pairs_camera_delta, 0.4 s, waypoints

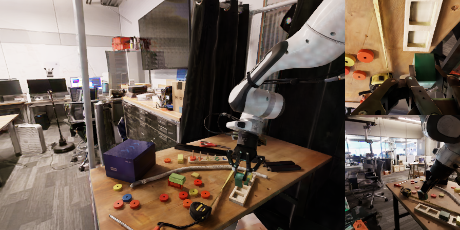R 256 232 646, -26 95 -16, 81 13 -58, 27. Camera 487, -3 -97 -25

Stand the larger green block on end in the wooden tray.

position x=-1 y=+16 z=+3 rotation rx=+0.0 ry=-0.2 rz=+0.0 grip=-27
